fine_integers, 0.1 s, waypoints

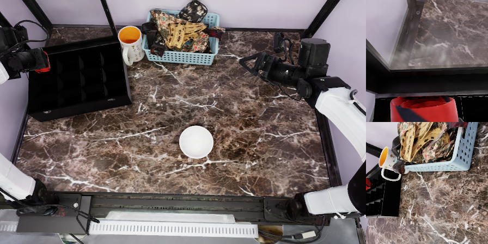R 424 -239 202, 54 69 -48, 18 -65 -73, 95. L 504 510 104, 64 16 -75, 24 -97 0, 42. Camera -6 -36 824, 36 1 -93, 3 -100 0
42377,-23913,20213,-21625,977,-7422,9520,50440,51046,10396,-28441,-3483,-10710,4176

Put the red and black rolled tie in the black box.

42380,-23908,20232,-21621,971,-7427,9520,49991,50819,7923,-28632,-3514,-10271,3142
